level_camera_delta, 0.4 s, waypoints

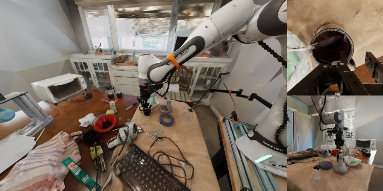R 5 391 518, -2 100 -1, -66 -2 -75, 30. Camera 518, 0 52 85, 100 0 0

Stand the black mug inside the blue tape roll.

R502545500500501498499
